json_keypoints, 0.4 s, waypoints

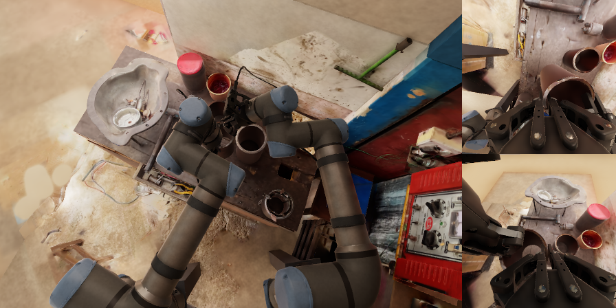R 645 -40 364, 18 57 -80, 94 -34 -4, 10. L 555 -7 357, -4 -13 -99, 94 -34 0, 9. Camera 291 -17 1248, 26 -4 -97, -15 -99 0
{"right": {"points": [623.9, -108.7, 460.3, 631.4, -35.0, 364.7, 659.5, -45.3, 363.7]}, "left": {"points": [560.2, 8.7, 476.1, 568.7, -11.8, 357.2, 541.1, -1.8, 357.2]}}

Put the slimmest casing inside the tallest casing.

{"right": {"points": [638.9, -198.0, 463.6, 651.7, -125.5, 368.3, 670.6, -132.4, 367.8]}, "left": {"points": [574.9, -83.0, 477.9, 579.1, -102.3, 359.1, 560.3, -95.4, 359.0]}}
